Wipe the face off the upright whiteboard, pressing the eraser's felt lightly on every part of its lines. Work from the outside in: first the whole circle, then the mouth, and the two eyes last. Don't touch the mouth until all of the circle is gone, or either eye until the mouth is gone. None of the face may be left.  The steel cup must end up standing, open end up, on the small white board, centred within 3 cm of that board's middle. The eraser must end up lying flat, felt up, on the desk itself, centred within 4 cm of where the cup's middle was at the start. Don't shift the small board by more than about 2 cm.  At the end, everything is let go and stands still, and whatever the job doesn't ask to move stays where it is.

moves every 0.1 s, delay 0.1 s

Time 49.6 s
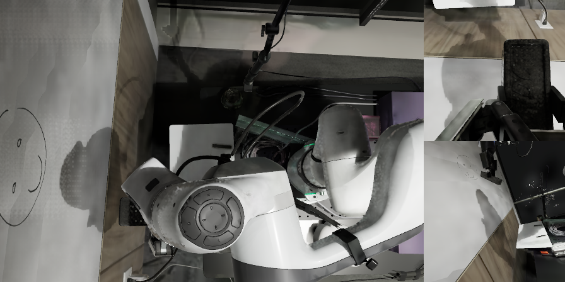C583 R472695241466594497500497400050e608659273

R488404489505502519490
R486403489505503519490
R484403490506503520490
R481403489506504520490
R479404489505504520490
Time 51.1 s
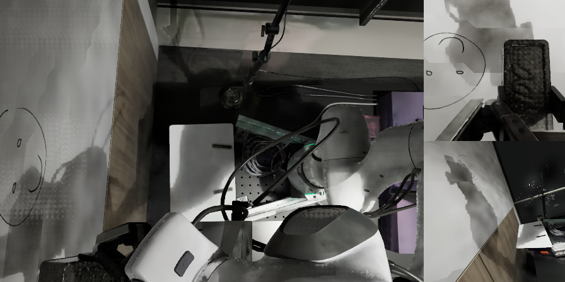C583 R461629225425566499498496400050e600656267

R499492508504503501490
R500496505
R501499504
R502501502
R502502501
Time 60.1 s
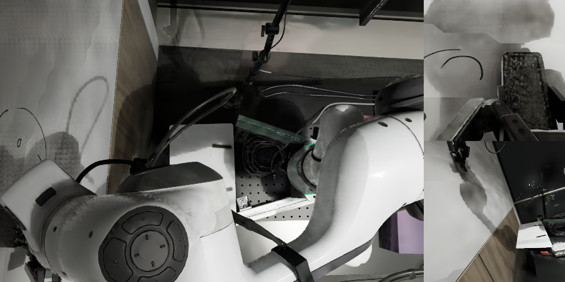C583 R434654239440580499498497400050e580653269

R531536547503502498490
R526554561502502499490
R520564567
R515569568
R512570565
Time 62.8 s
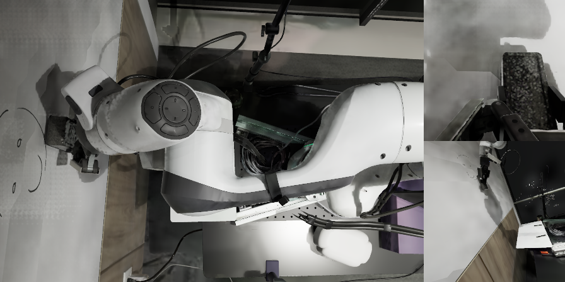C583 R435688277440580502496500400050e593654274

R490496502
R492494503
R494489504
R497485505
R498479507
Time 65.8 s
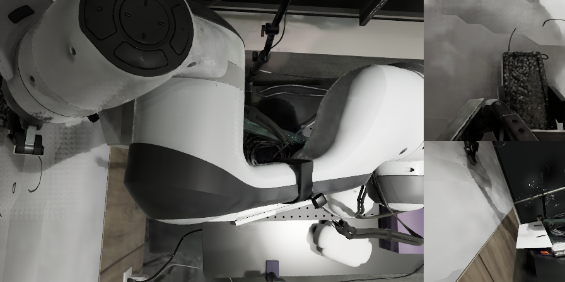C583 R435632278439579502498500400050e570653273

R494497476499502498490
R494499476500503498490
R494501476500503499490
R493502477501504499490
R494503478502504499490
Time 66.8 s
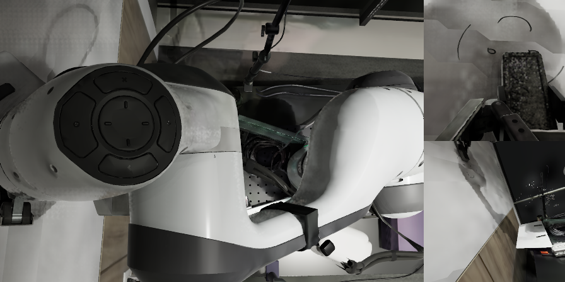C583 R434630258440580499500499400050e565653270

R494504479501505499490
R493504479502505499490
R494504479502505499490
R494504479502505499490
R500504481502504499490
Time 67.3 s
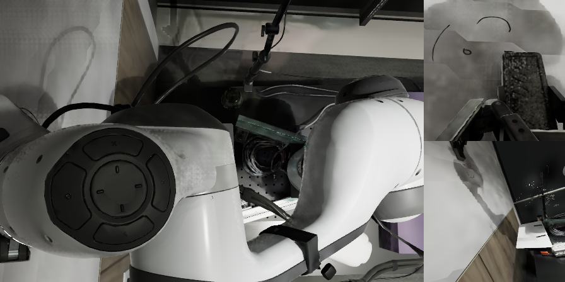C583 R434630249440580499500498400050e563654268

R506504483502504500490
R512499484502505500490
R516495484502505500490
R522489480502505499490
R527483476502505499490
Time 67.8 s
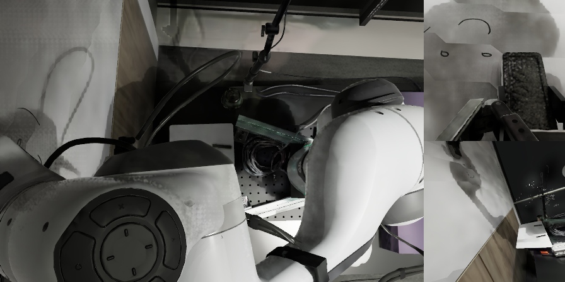C583 R435630241440580498500498400050e563654267

R524483480502505499490
R517486484502505500490
R506493493501505500490
R498499500501506499490
R495502504502506499490
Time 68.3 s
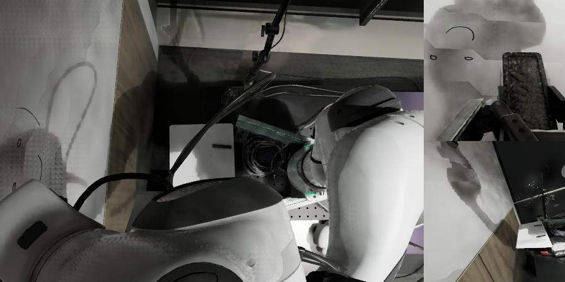C583 R445624232440580498501498400050e563654265

R495503505502505499490
R496502504502505499490
R498502503502505500490
R498501502501504500490
R499501501
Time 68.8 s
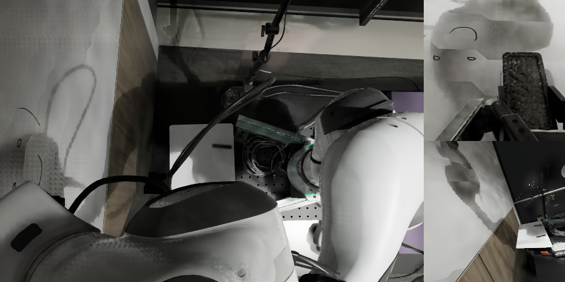C583 R444624232441580501498500400050e561654264

R499501502
R500500503
R500500502
hold
hold
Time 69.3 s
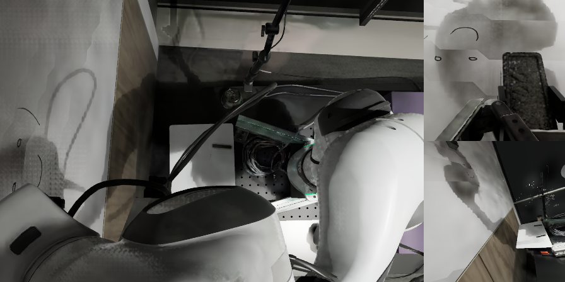C583 R443624233441580502496500400050e561654264

hold
hold
R500514512
R500528524
R500548541
R504565553
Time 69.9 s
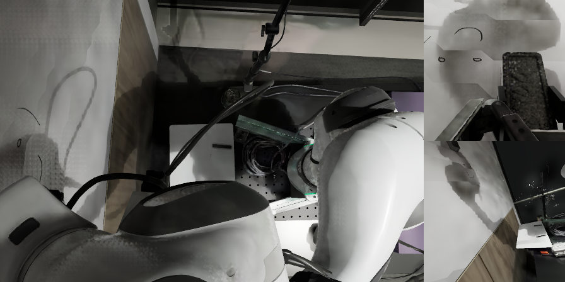C583 R442627236441580504495501400050e564654266

R509577563
R514585566
R516591565
R516592561498497500490
R514588557498497501490
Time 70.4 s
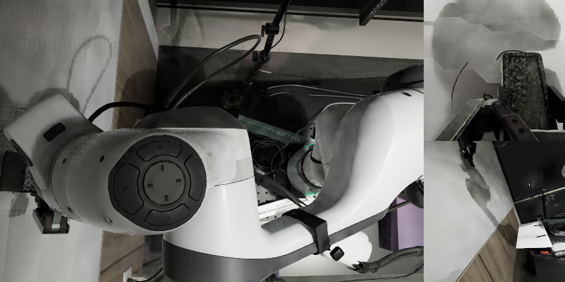C583 R439650260442581505494502400050e582653273

R512583555498497502490
R504567542498497502490
R495552530497497503490
R490532514497497503490
R487519505498498503490
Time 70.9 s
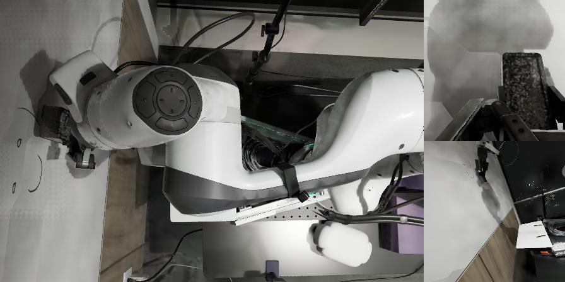C583 R438676279443582505494502400050e592654277

R487509501498498503490
R487503499498498503490
R487500500498498503490
R487497501498499503490
R489493503498499502490
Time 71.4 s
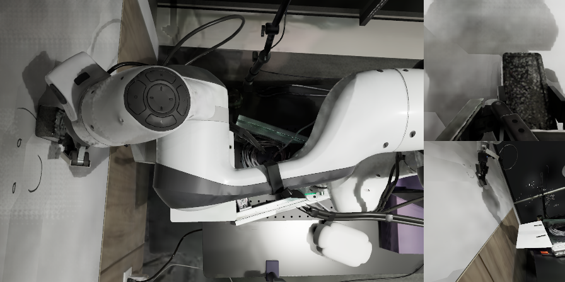C583 R434680279443582504495502400050e590654277

R492489503498499502490
R493483505498499502490
R493478506498499502490
R493473507498499502490
R493471507
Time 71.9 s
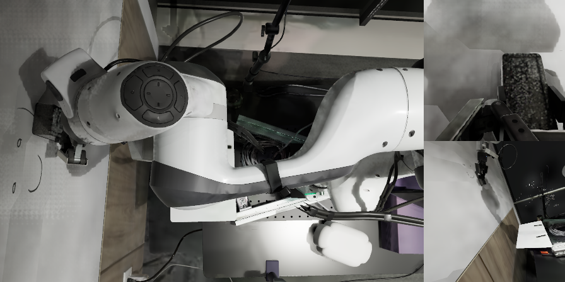C583 R434678280442582504495502400050e589654277

R493468505
R493467504
R493466502
R493466501
R493467500
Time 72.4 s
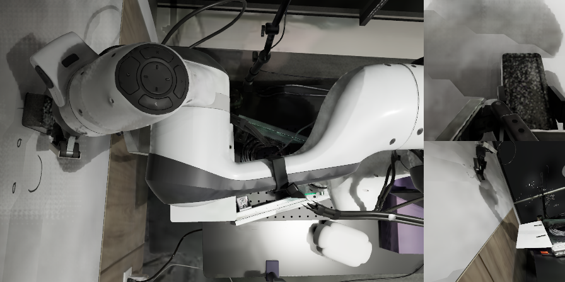C583 R434668282442581504495502400050e587653277

R493467499
R493467499
R493467498
R493467498
R493467497
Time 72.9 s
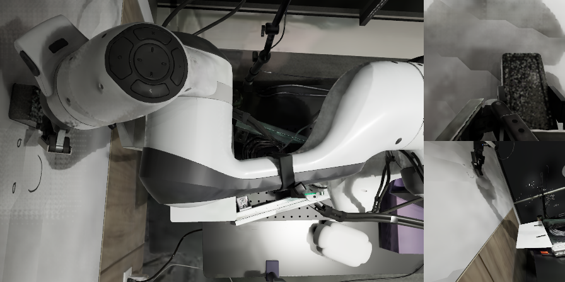C583 R434657282442581505494502400050e583653277

R498470497
R504473496
R509474488
R513474480498498500490
R518468468498498500490
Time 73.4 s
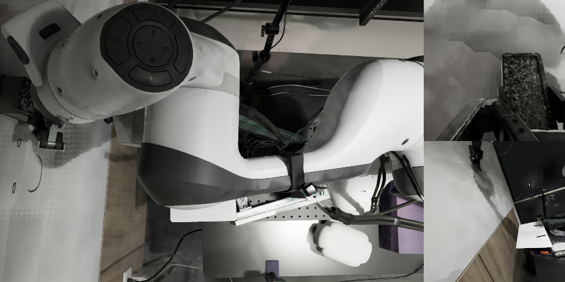C583 R436647282441581505494502400050e580653276

R522463460
R520466462
R517471469
R510482482
R503491492
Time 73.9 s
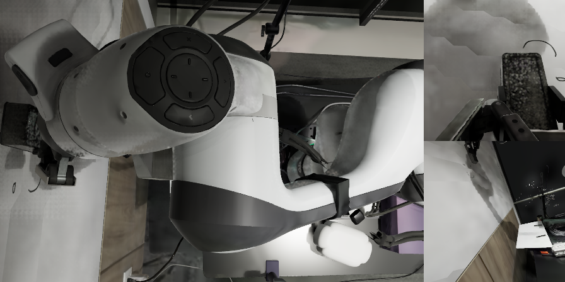C583 R443636271441581502496500400050e580653274

R499497498
R497499499
R497499500
R498499500
hold
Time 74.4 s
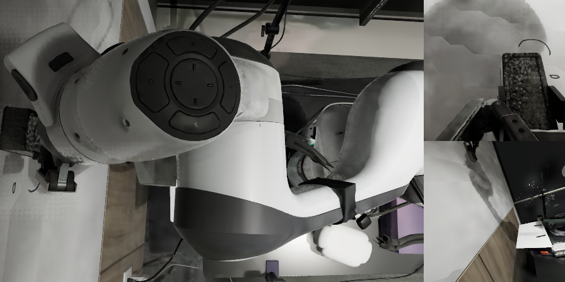C583 R444634269441581502496500400050e579653274

hold
hold
hold
hold
hold
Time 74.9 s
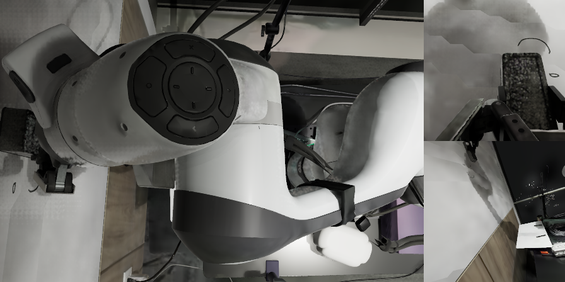C583 R444634268441581502496500400050e579653274

hold
hold
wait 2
R499513490
R498525482
R495545468
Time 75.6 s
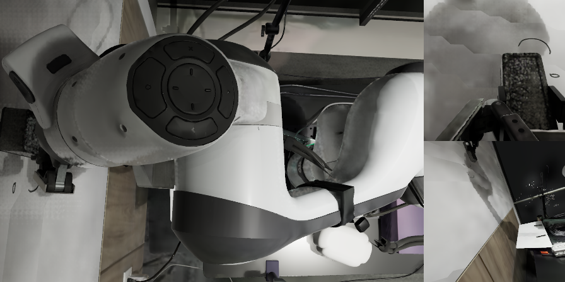C583 R444635268442581503496500400050e579653274

R494559459
R495569453
R499574452
R500573455
R501571458500499503490
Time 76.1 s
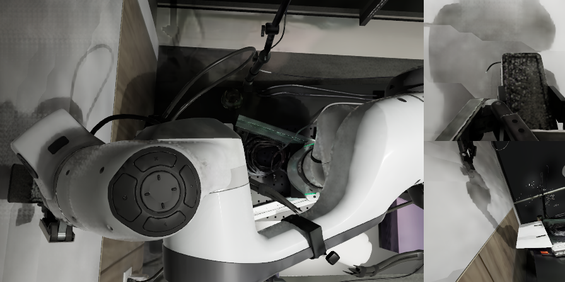C583 R439656252443582503496501400050e583653272

R497557473499499503490
R493545486499500503490
R492529499499500503490
R492517505499500503490
R491508505499500503490
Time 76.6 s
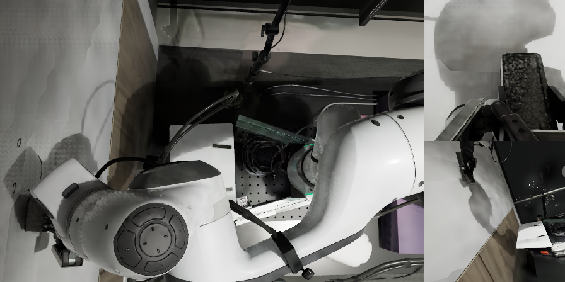C583 R436674242443582503496501400050e585653271

R490503505499500503490
R489502504499500503490
R489501503499500503490
R491500506
R493498508
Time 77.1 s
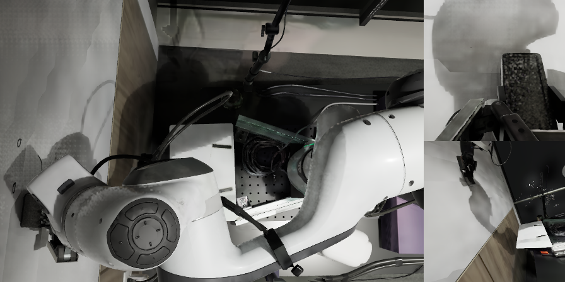C583 R433676244443582503495501400050e583653271

R495498513
R495498517
R496498523
R496498528
R496498532
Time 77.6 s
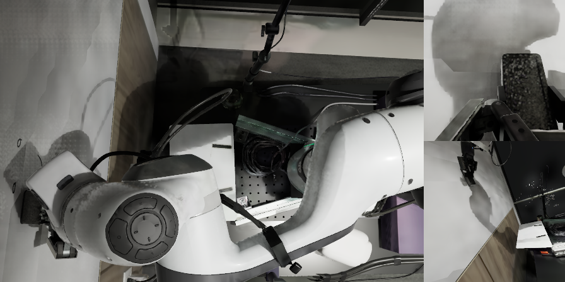C583 R433676246443582503495501400050e583653272

R496499534499499503490
R496499534499499503490
R497500533498499503490
R497500532498499503490
R497500531498499503490
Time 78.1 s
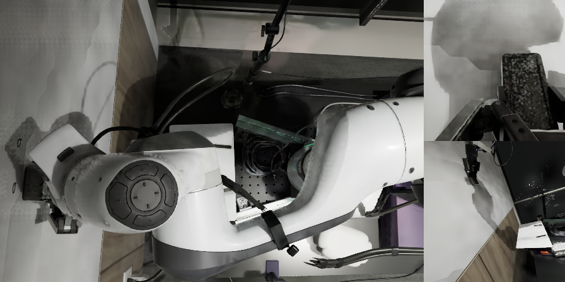C583 R433676255443582505495502400050e585653273

R497500530498498503490
R497501529497498503490
R497501529497498504490
R497501529498498504490
R502501527498498504490
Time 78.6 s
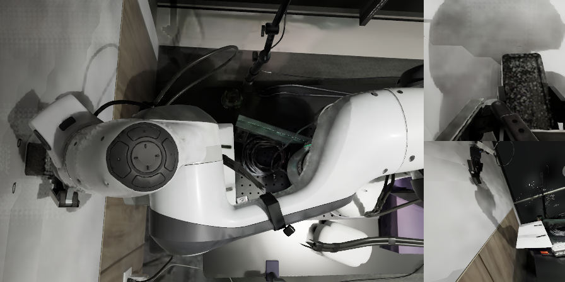C583 R433676265444582505494502400050e586653274

R506501524498498504490
R515496518497498504490
R523492513497497503490
R528476509497497503490
R532463507497497502490
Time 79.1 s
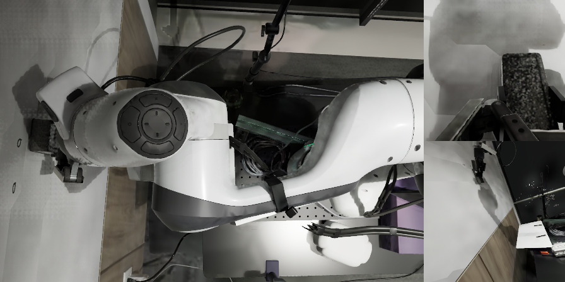C583 R435674274442581506493503400050e589654275

R526448506497497501490
R517435506497497501490
R499440505497497500490
R484450504497497500490
R474468502497496499490
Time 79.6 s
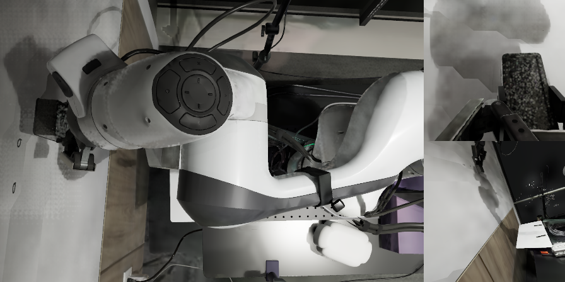C583 R443656277440580506493503400050e592654276

R470482500497496499490
R476491499497497498490
R485495498497497499490
R493496497498497499490
R498496497497497500490
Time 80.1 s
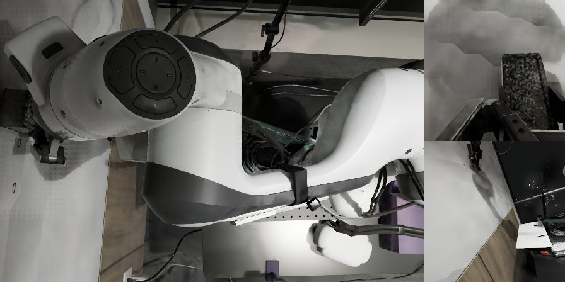C583 R436648278441580506493502400050e581653275

R501496497497497500490
R501497497497496500490
R501499497498497500490
hold
R500501498
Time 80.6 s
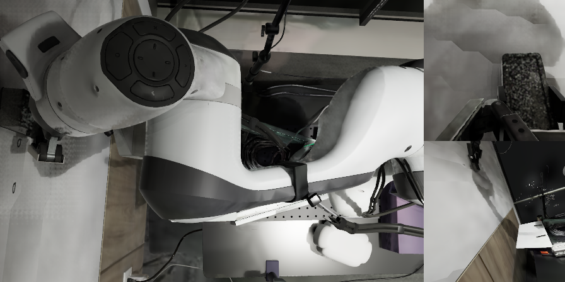C583 R436647278441581503495500400050e580653275

R500501497
R500501498
hold
hold
R497501500
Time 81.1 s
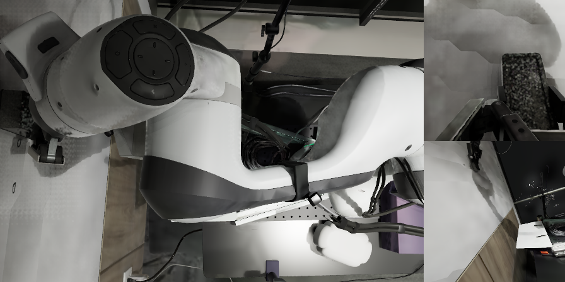C583 R436647277441581502496500400050e580653275

R495501501
R490501500
R485500500
R486498496
R488497494
